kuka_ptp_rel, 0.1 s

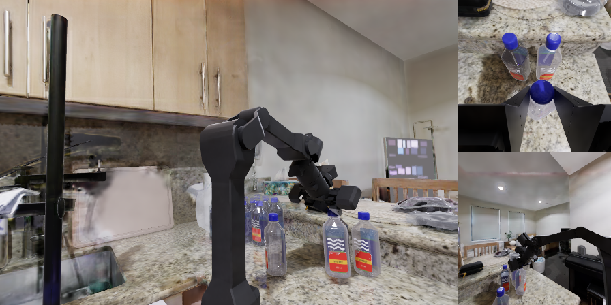R joints 15 93 78 -33 10 10, 436 86 196, 68 0 -73, 1 -100 1, 27. Camera -161 -269 344, 57 82 5, 82 -57 -4

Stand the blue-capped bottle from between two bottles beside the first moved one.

PTP_REL {A1 -2.13, A2 -0.46, A3 -0.52, A4 0.27, A5 -1.40, A6 -1.60}
GRIP(18.7)
